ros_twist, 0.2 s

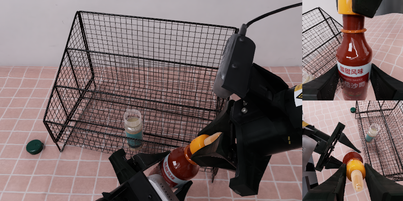R 212 -56 222, 23 57 -79, 94 -35 2, 30. L 222 -17 135, 67 -67 -33, -74 -57 -36, 50. Camera 26 12 510, 69 1 -73, 0 -100 -2

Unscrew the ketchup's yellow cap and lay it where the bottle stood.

right_twist: {linear: {x: -0.006, y: -0.009, z: 0.022}, angular: {x: -0.01, y: -0.01, z: -0.02}}
right_gripper: {position: 0.000}
left_twist: {linear: {x: 0.002, y: 0.001, z: 0.000}, angular: {x: 0.01, y: 0.03, z: 0.05}}
left_gripper: {position: 0.009}
